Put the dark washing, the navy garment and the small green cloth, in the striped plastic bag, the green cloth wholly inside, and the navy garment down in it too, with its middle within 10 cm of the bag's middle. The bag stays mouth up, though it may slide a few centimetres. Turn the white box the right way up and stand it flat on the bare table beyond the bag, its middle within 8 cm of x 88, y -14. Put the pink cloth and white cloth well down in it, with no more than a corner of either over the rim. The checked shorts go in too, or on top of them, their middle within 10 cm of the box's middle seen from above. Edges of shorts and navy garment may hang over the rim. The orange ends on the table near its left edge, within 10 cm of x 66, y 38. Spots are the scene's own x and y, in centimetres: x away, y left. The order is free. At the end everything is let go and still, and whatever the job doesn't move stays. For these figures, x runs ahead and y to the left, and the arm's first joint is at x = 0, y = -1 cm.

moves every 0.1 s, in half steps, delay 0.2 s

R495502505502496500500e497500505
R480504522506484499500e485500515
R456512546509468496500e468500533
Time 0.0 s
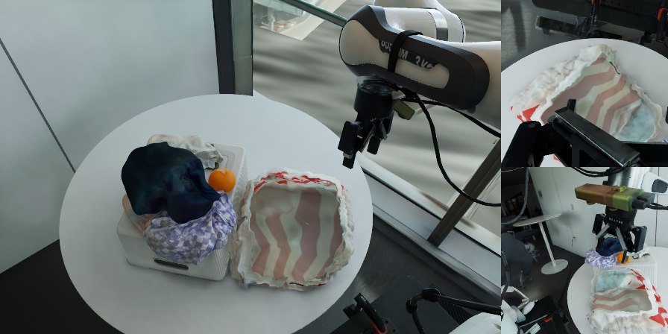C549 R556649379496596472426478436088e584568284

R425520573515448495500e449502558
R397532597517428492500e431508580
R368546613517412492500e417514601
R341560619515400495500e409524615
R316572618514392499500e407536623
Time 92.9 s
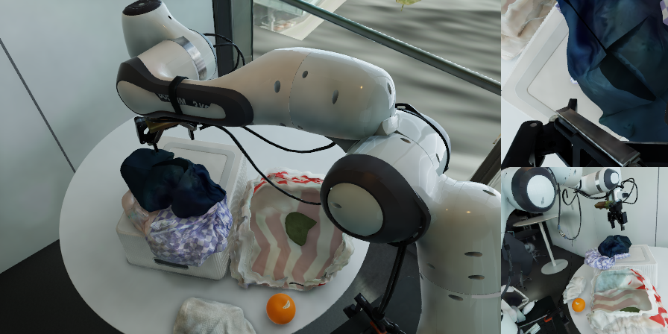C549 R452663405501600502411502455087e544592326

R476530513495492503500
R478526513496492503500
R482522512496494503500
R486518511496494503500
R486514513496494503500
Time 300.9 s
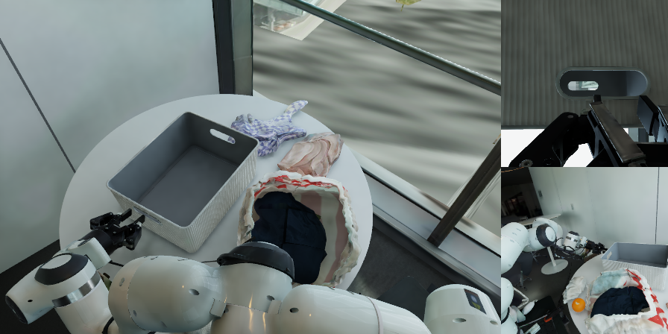C549 R422707387542535584411497545044e500637297

R616436447460496496509
R625460442458492496512
R628472439458490496512
R627478441459490498509
R627478441459490500510
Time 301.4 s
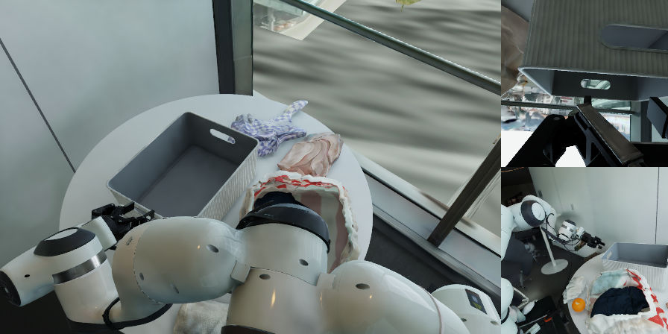C549 R432694380540549577410505544064e509610296

R625476443459488500509
R621476444461488500507
R619474445462488502506
R617474445462488502506
R614474448464486503505
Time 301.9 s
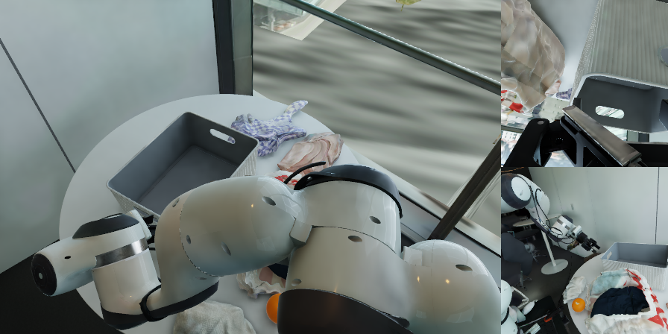C549 R451694369534568565407513535080e528588295

R614472448464486503500
R614472448466484505500
R610472449466484505500
R610472449466484505500
R609472447467484507500
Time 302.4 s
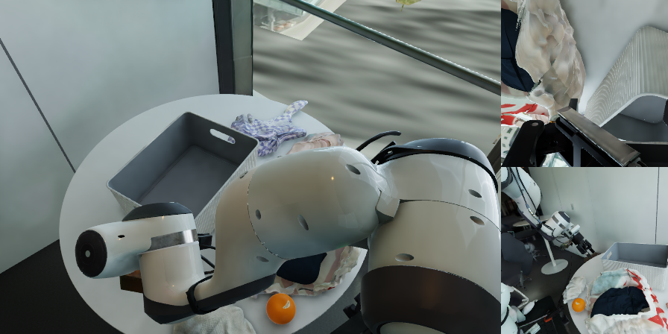C549 R465693361528580553405516525085e544577293

R606474449469482506500
R606474451469482508500
R606474451469482508500
R605474454469482508500
R605474454469482510500
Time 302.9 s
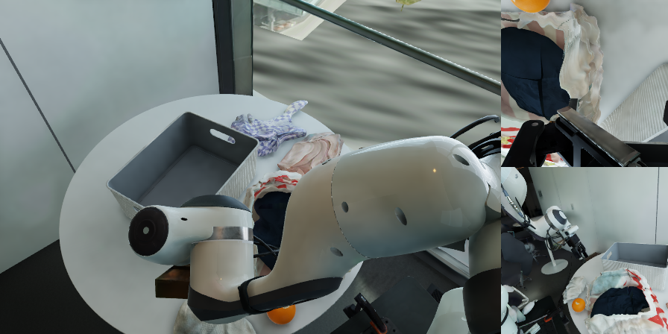C549 R481692351520590538402516512085e563570288

R602476452469482510500
R600478453472482512500
R600480451470480512500
R598484449470480514500
R593486448471480516500
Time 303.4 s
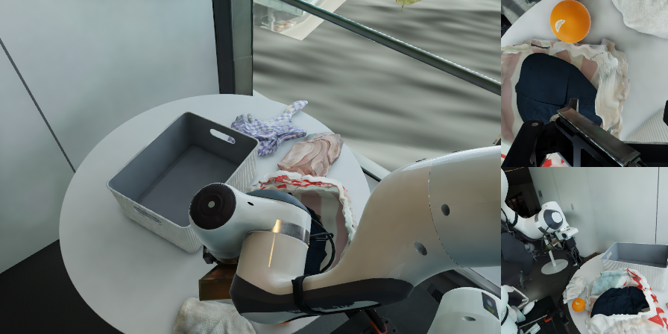C549 R497690342512597521401513500085e583568282

R584510450475482515500
R574532452477482515500
R562548456478484513500
R543566469486488509500
R523570483491492506500
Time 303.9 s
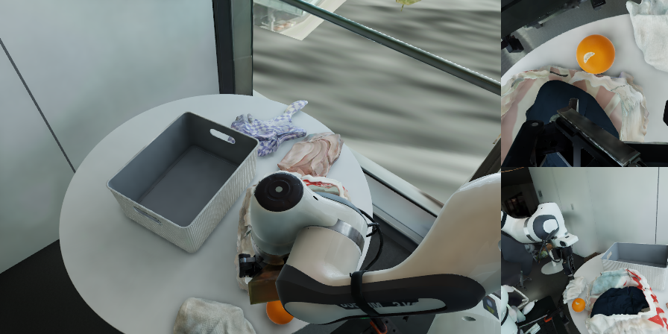C549 R513694334504600506401504489085e600570277

R511566494495496503500
R507560503
R504544509
R503538514
R501532514
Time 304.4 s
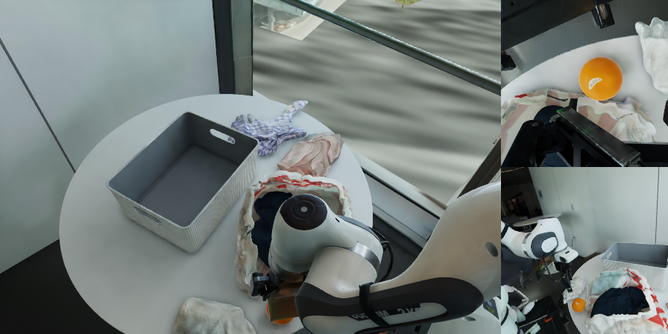C549 R517706330499600502401499486085e599570280

R501528514
R502524512
R502522512
R502520512
R502520512
